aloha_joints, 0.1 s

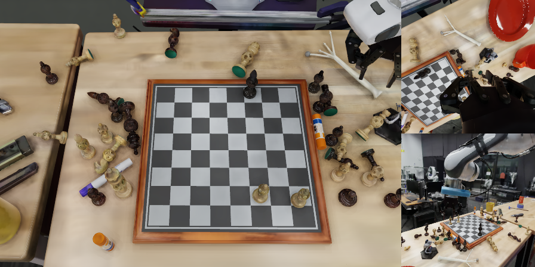R joints 6 -4 14 -125 13 122 39, 486 212 176, -4 17 -98, 45 88 14, 42. Camera 862 -104 693, -45 0 -89, 0 100 -1
[0.100, -0.074, 0.238, -2.174, 0.235, 2.130, 0.675, 0.49]

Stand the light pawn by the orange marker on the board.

[0.087, 0.066, 0.235, -2.049, 0.130, 2.138, 0.816, 0.47]
